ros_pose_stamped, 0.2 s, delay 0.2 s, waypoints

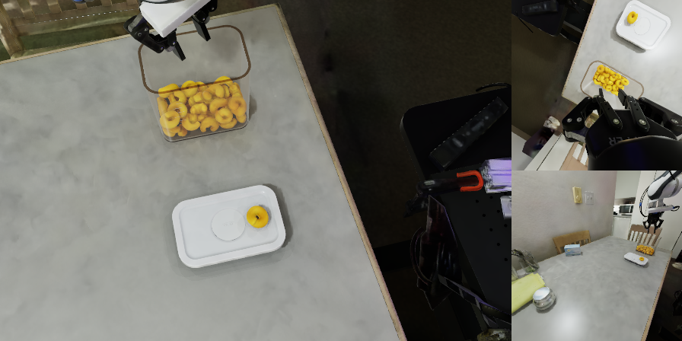R 505 -360 188, -18 3 -98, 90 42 -15, 41. Camera 554 161 819, -12 -43 -90, -96 27 0
pose: {position: {x: 0.5050, y: -0.3596, z: 0.1884}, orientation: {x: -0.538, y: -0.838, z: 0.034, w: 0.085}}
gripper: {position: 0.0411}

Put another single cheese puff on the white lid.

pose: {position: {x: 0.4953, y: -0.3569, z: 0.1234}, orientation: {x: -0.542, y: -0.836, z: 0.032, w: 0.084}}
gripper: {position: 0.0404}
